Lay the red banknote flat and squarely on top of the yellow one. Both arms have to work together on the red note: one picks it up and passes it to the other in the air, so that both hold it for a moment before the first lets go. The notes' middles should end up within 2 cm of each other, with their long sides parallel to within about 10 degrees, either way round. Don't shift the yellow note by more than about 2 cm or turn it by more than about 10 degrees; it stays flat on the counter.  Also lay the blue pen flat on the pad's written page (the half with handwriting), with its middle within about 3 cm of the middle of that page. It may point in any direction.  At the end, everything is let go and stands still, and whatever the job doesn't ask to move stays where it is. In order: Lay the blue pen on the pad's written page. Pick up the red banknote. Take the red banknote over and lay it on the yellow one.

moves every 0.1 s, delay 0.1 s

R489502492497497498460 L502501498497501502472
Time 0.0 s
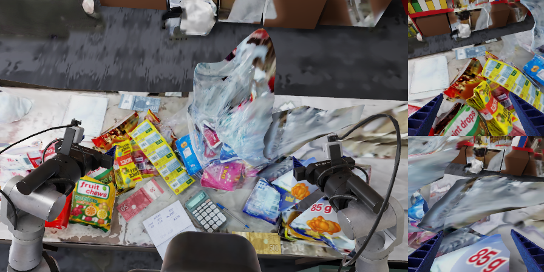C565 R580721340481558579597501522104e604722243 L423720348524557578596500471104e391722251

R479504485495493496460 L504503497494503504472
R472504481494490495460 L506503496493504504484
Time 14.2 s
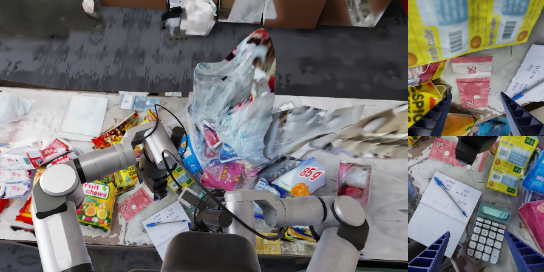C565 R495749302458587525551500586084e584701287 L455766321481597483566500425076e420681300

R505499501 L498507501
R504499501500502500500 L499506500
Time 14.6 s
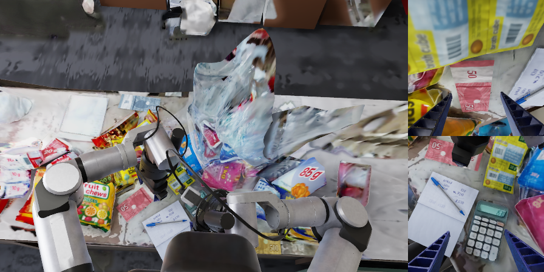C565 R497749302459587526554500584084e585701287 L454768322480597483566500425076e420681300

R505500501500502501500 L498508500
R503499501 L499505500
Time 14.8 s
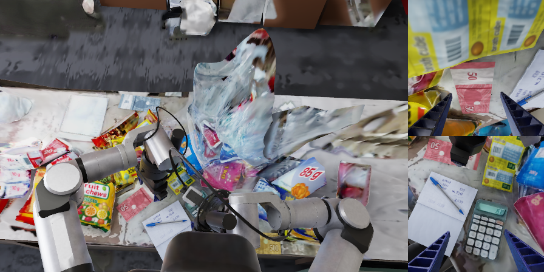C565 R498749302458587527555500584084e586701286 L454769322480597483566500425076e421682300

R501499501 L499503500
L499502500
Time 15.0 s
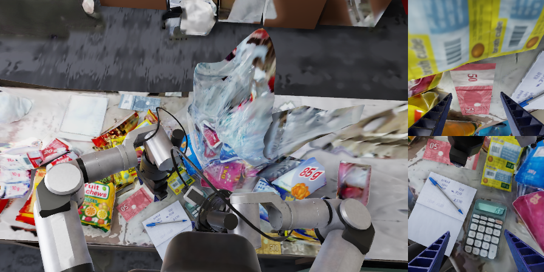C565 R498749303458587527555500583084e587701286 L454770322480597483566500425076e421682300

L499502499
hold
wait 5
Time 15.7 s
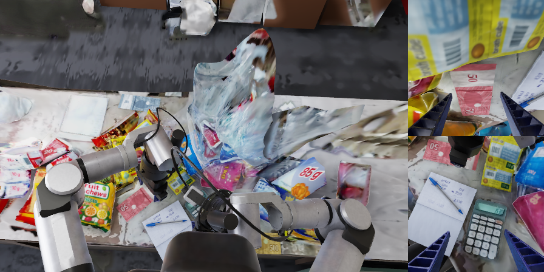C565 R498749303458587527555501583084e587701285 L454771322480597483566500425076e421682300

L499502501500499500500
L499504501
L498504502500498500500
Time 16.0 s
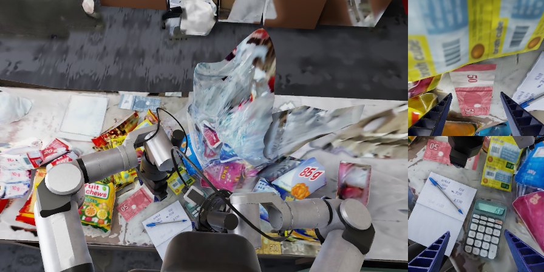C565 R498749303458587527555501583084e587701285 L454771322480596483566500425076e421682300

L499504501
L500505501
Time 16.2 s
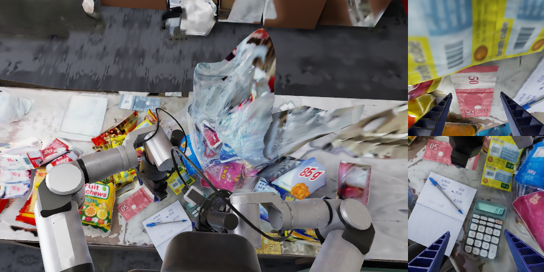C565 R498749303458587527555501583084e587701285 L454772322480596483567500425076e421683300

L500505500
L500503501
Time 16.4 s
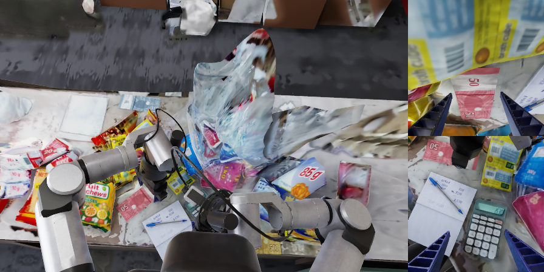C565 R498749303458587527555500583084e587701285 L454773322480596482567500426076e421684300

L500503501
L501504501
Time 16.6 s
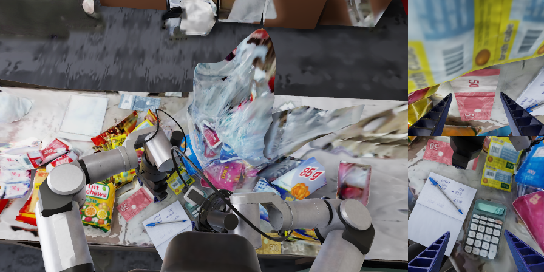C565 R498749303458587527555500583084e587701285 L454774322480596482567500426076e421684300

L501504500
L500500500
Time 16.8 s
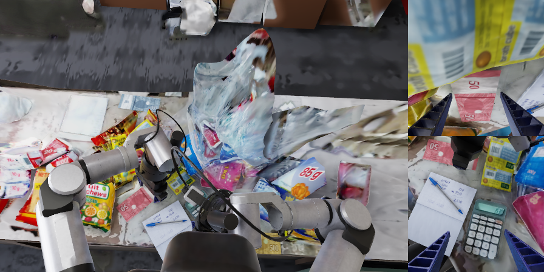C565 R498749303458587527555501583084e587701285 L454774322480596482567500426076e421684300

hold
L500499500
hold
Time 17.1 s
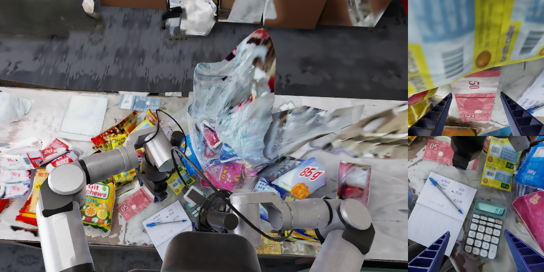C565 R498749303458587527555501583084e587701285 L454774322480596482567500426076e421684300

L500499500500500500479
L501500500500500500479
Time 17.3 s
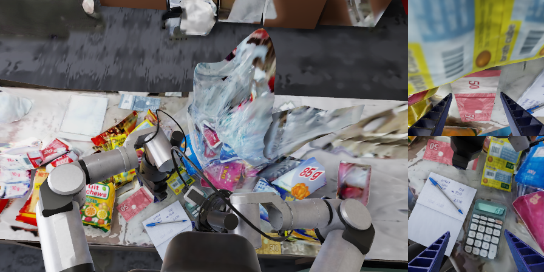C565 R498749303458587527555501583084e587701285 L453774322480596482567500426072e421684300

L501500500500500500487
L501499500500500500491
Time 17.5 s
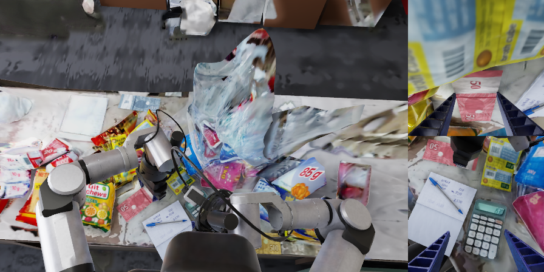C565 R498749303458587527555501583084e587701285 L453774322480596482567500426064e421684300

L501499500500500500491
L501500500500500500491
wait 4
L502488500500499500490
L503477499500497500490
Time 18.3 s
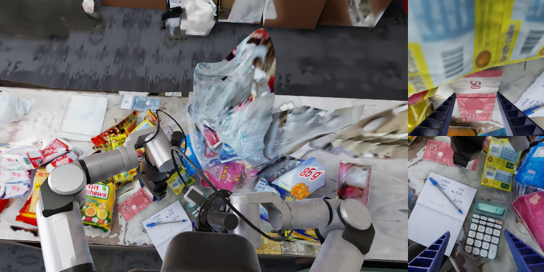C565 R498749303458587527555501583084e587701285 L453774321480596482567500426064e421684300

L505477500500490499490
L505483499500484499490
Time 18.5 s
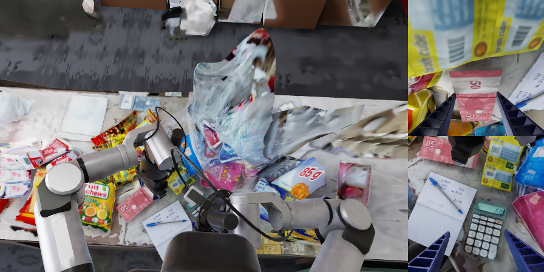C565 R498749303458587527555501583084e587701285 L454769321481596481570500429064e421682300

L505486499501482500490
L507486499501482500490
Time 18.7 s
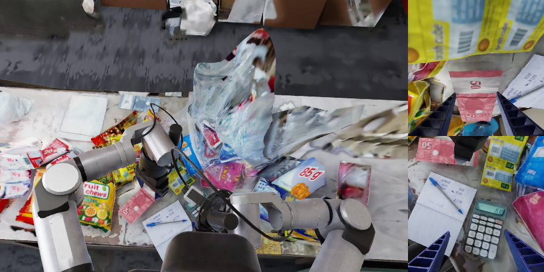C565 R498749303458587527555501583084e587701285 L456766321483596479579500438064e420681300

L509487498500482500490
L509489499500481500490
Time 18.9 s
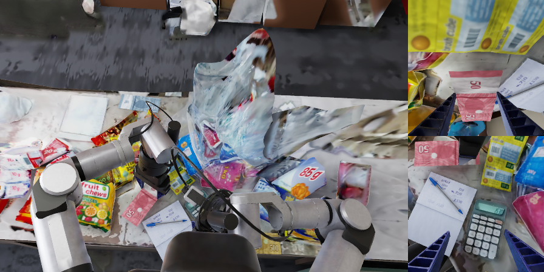C565 R498749303458587527555501583084e587701285 L458763320487596477588500453064e420679300

L510490498500482500490
L511490498501482500490e498490499
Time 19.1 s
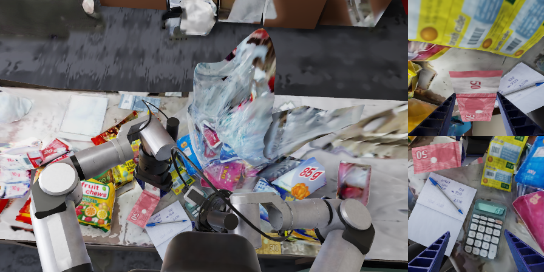C565 R498749303458587527555501583084e587701285 L459762319489596475593501462064e420679300

L512491498501482499490e497490499
L511493497500482500490
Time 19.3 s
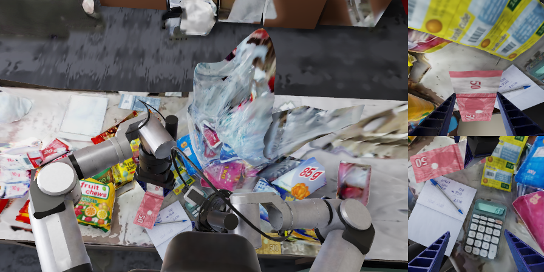C565 R498749303458587527555501583084e587701285 L462760319493596474597500475064e419677300

L511495496500482500490
L513494496500482500490
